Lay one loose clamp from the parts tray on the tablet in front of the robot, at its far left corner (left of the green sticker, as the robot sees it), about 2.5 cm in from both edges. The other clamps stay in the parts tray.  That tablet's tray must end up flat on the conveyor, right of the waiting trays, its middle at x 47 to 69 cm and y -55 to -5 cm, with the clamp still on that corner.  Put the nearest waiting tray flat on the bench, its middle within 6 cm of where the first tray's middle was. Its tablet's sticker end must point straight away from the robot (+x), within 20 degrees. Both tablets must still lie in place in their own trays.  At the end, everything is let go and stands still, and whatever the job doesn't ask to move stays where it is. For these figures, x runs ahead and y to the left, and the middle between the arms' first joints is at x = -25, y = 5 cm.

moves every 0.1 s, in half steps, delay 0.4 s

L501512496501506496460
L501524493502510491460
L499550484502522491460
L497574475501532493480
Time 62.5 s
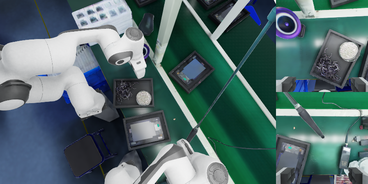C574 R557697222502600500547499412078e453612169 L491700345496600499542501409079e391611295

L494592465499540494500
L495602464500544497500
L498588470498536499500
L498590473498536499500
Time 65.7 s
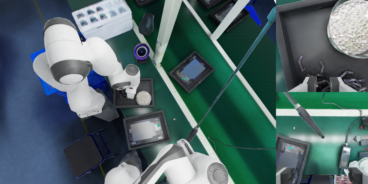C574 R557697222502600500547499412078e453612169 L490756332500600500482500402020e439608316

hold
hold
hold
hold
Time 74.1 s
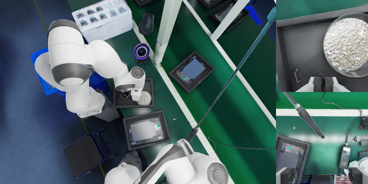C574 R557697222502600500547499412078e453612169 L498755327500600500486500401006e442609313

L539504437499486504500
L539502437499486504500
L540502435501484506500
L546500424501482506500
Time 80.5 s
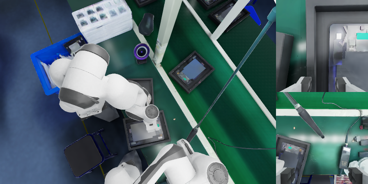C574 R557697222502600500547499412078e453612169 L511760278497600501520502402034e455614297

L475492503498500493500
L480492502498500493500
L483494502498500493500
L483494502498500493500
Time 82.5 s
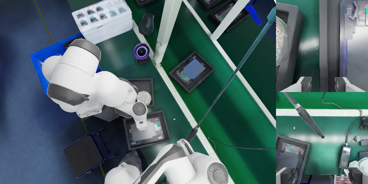C574 R557697222502600500547499412078e453612169 L499759281500600500520500402034e448611299

L498524499
L498532499
L500530500
L501532498
L504532498
L505530496
L505532496
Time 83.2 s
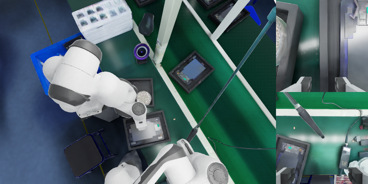C574 R557697222502600500547499412078e453612169 L499760281501600500520500402034e449612298

L508534496
L508532496
L509528495
L511522496
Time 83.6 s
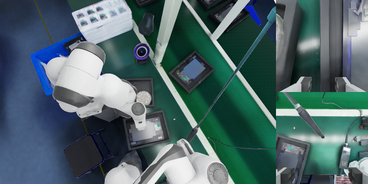C574 R557697222502600500547499412078e453612169 L498762281501600500520500402034e452613297

L511518496
L511516496
L509516495
L508514496
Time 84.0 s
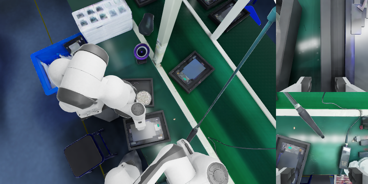C574 R557697222502600500547499412078e453612169 L498764282501600500520500402034e454614296

L505512496
L504508498
hold
hold
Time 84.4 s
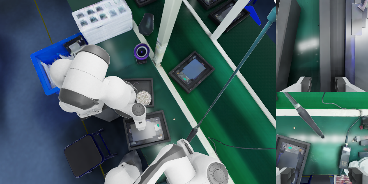C574 R557697222502600500547499412078e453612169 L499765281501600500520500402034e455615296

hold
L500498497500498500466
L500498497500498500466
L498498499500498500481
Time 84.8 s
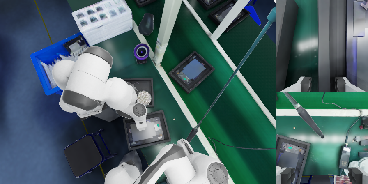C574 R557697222502600500547499412078e453612169 L499767281500600501520500402034e457616295

L497498500499500502486
L497498500499500502486
L497498500499500502486
L497482500
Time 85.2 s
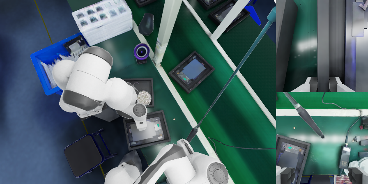C574 R557697222502600500547499412078e453612169 L499767281500600500520500402015e457616295

L497466500
L499438502
L499412502
L500404503
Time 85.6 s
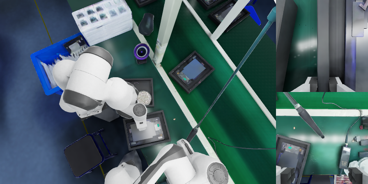C574 R557697222502600500547499412078e453612169 L499767281500600500520500402015e457616296

L499406504
L495428506
L488450509
L488466509
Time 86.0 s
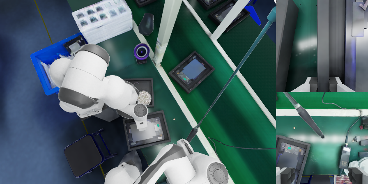C574 R557697222502600500547499412078e453612169 L500763280498600500520501402015e454614297

L488476509
L492478507
L495478506
L496478505
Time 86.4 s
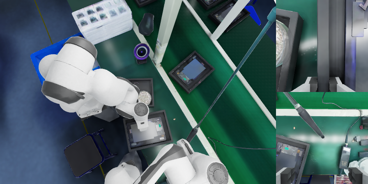C574 R557697222502600500547499412078e453612169 L500756280499600500520500402015e445610300

L498480503
L498486503
L499494502
hold
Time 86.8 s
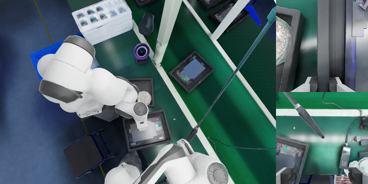C574 R557697222502600500547499412078e453612169 L499755281499600500521501402015e443609301

L502504501
L503506500
L503506500
L504506498
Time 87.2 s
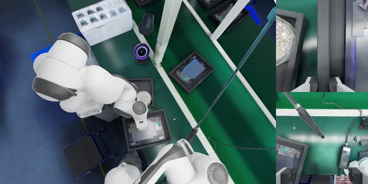C574 R557697222502600500547499412078e453612169 L499752281500600500520500402015e439608302

L504506498
L504506498
L504506498
L504506498
L504504498
L505502496
L504500498
L504500498
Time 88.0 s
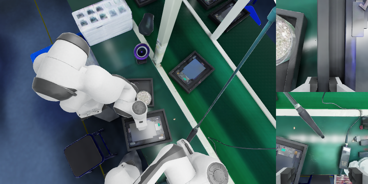C574 R557697222502600500547499412078e453612169 L499752281500600500520500402015e439608302

hold
hold
hold
hold
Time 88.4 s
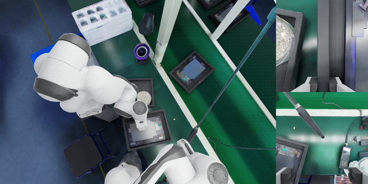C574 R557697222502600500547499412078e453612169 L499753281499600500520500402015e440608302

L506496515501496498490
L515492529
L530486553501490498490
L544480574501488498490
L542478573500490500490
L547478577502490501490
L551478575502490501490
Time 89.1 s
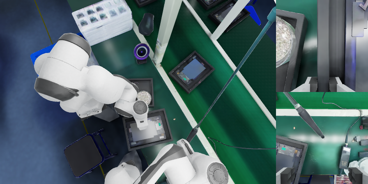C574 R557697222502600500547499412078e453612169 L500753282500600500522500402015e441608302

L555476576500490503490
L545480563500494503490
L551484562500492503490
L557490560500492503490
